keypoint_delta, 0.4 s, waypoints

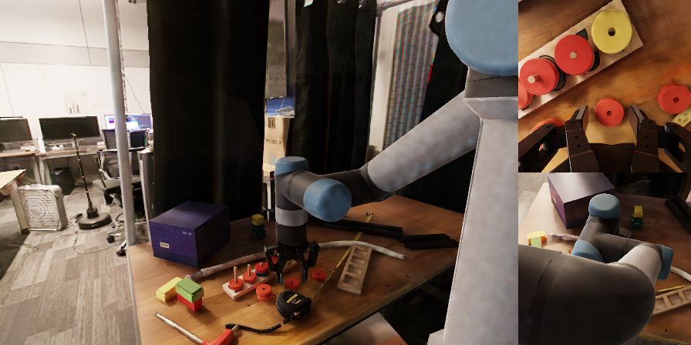R 68 419 584, 0 100 0, 99 0 14, 48. Camera 444, -1 24 97, 100 3 0

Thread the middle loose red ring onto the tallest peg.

R501505500504500500495500499
